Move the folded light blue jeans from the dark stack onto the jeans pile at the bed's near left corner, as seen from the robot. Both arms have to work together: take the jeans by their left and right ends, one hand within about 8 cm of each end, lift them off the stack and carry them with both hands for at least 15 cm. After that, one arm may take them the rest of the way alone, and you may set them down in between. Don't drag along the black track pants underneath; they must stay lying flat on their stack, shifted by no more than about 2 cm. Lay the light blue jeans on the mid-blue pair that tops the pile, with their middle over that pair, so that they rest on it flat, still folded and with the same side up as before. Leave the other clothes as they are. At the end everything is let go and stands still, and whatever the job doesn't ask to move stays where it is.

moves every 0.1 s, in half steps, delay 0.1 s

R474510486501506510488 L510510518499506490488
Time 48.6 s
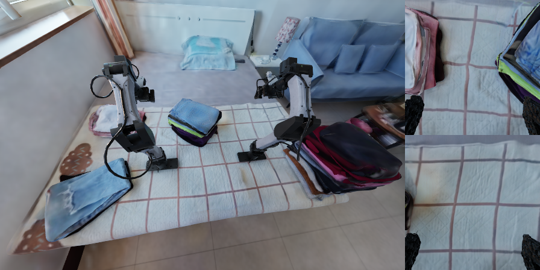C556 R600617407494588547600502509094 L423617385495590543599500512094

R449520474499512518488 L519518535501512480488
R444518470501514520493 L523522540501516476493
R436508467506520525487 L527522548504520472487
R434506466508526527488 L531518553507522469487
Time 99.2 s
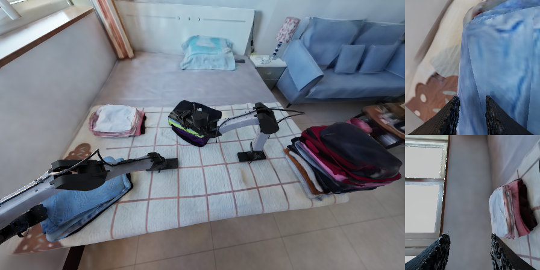C556 R465624375424508564507600495040 L331662254455585529580523556027

L513436510493500507500
L527402524493500507500
L545372551490500511500
L555352569488500514500
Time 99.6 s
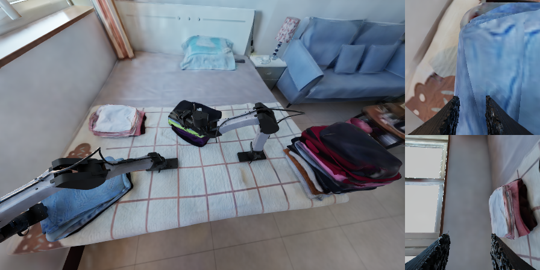C556 R465624375423508564507600495040 L334657256455584529579523556027

L558358589486500516500
L547372598485500518500
L525410578486500516500
L508438546488498514500
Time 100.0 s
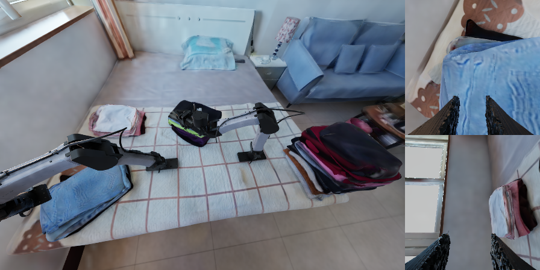C556 R465624375423508564507600495040 L345639273452583528579528554027

L495460518488496510500
L493470505489494508500
L493468505486496510500
L495460507486496510500
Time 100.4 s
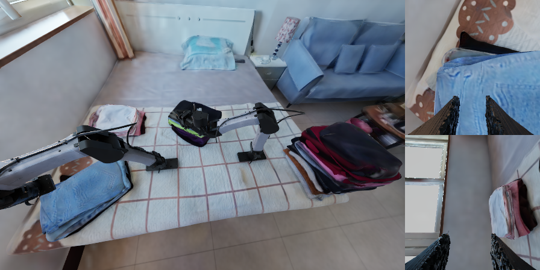C556 R465624375423508564507600495040 L345638277452583529579527555027

L497456506484496512500
L497456506484496512500
L497460504484496512500
L494462497484496512500
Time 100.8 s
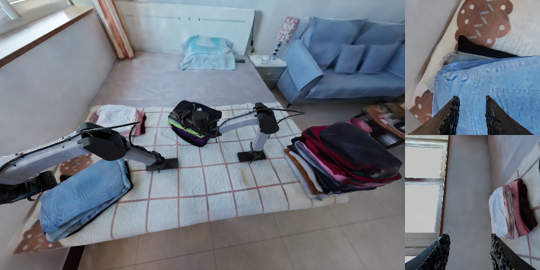C556 R465624375423508564507600495040 L346636280451583528579528555027

L493466491486496510500
L494468489486496510500
L494470489486498510500
L494468489486498510500
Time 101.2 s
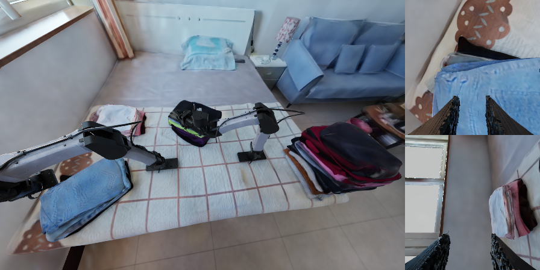C556 R465624375423508564507600495040 L346635280451583527578529555027

L493470491486498510500
L495476493491498509500
L495484495493500505500
L497494495
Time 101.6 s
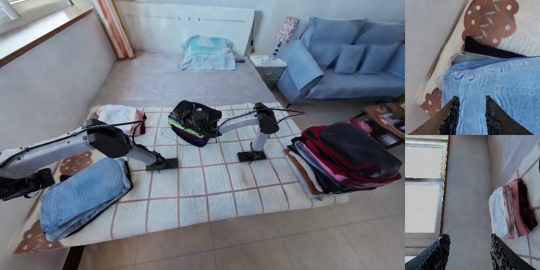C556 R465624375423508564507600495040 L346632280447582522577535554027

L496500497
L496500497
L496500499
L496500497
hold
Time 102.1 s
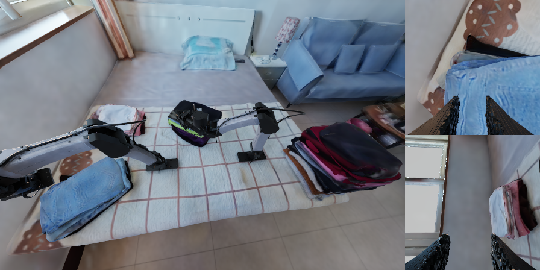C556 R465624375423508564507600495040 L346631279447582522576535554027

hold
L498506500
L498506500
L498506500
L500508500
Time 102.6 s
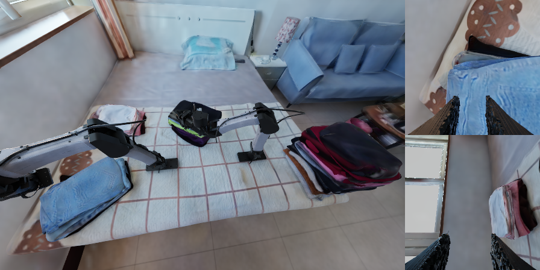C556 R465624375423508564507600495040 L345630279446582521576536554027

L500510500
L500510500
L500508500
L500506502
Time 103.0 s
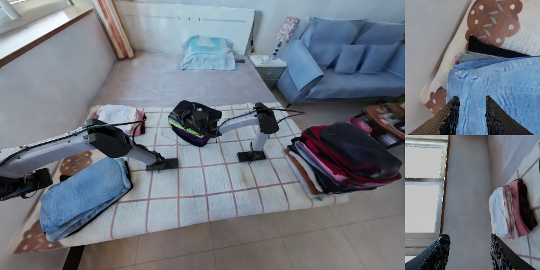C556 R465624375423508564507600495040 L345631279447582522576536554027

hold
hold
hold
hold
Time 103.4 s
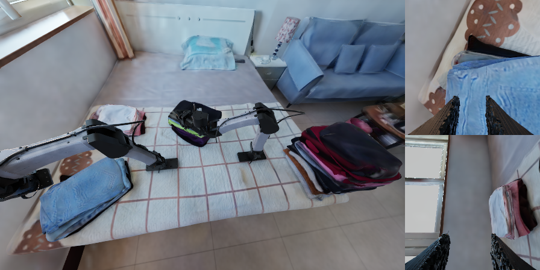C556 R465624375423508564507600495040 L345632279447582522576535554027

hold
hold
hold
hold
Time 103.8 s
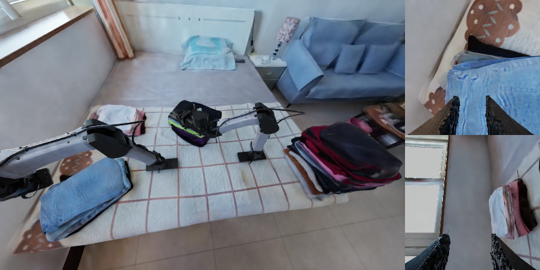C556 R465624375423508564507600495040 L345632279447582522577535554027

hold
hold
hold
hold
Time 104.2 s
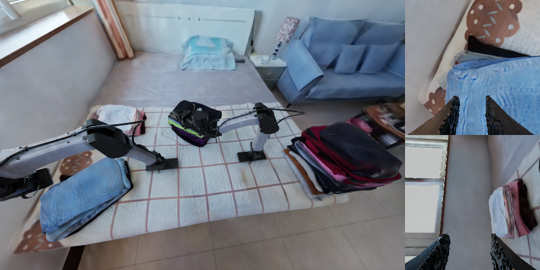C556 R465624375423508564507600495040 L345632279447582522577535554027

done
